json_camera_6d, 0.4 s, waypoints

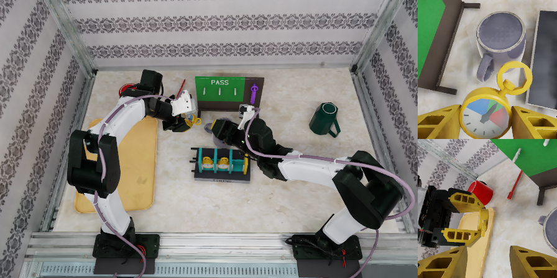R 31 -43 934, -65 -45 62, 63 15 76, 34. L -70 -68 997, 68 18 71, 14 92 -37, 40. Camera 963, -3 -51 -86
{"right": {"position": [0.031, -0.043, 0.934], "rotation": [0.433, -0.882, -0.185, 0.627, 0.148, 0.765], "gripper": 0.034}, "left": {"position": [-0.070, -0.068, 0.997], "rotation": [0.717, -0.355, -0.600, 0.143, 0.917, -0.372], "gripper": 0.040}}

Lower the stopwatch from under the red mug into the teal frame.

{"right": {"position": [0.009, -0.057, 0.930], "rotation": [0.470, -0.863, -0.184, 0.585, 0.149, 0.797], "gripper": 0.033}, "left": {"position": [-0.061, -0.085, 0.974], "rotation": [0.652, -0.364, -0.665, 0.202, 0.929, -0.310], "gripper": 0.028}}
